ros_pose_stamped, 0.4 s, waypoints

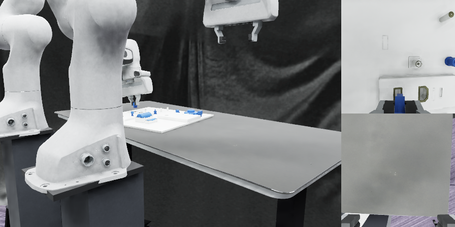R 335 -386 300, 0 0 -100, 0 -100 0, 78. L 464 227 55, -4 -18 -98, 18 -97 17, 9. Camera -312 -802 235, 69 70 -18, 72 -70 0
right_pose: {position: {x: 0.3353, y: -0.3856, z: 0.2997}, orientation: {x: 1.000, y: 0.002, z: 0.002, w: 0.002}}
right_gripper: {position: 0.0778}
left_pose: {position: {x: 0.4642, y: 0.2275, z: 0.0554}, orientation: {x: 0.992, y: 0.087, z: -0.026, w: 0.088}}
left_gripper: {position: 0.0090}

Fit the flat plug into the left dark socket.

right_pose: {position: {x: 0.3352, y: -0.3856, z: 0.2999}, orientation: {x: 1.000, y: 0.002, z: 0.002, w: 0.002}}
left_pose: {position: {x: 0.4597, y: 0.2247, z: 0.0434}, orientation: {x: 0.991, y: 0.088, z: -0.022, w: 0.098}}
left_gripper: {position: 0.0000}
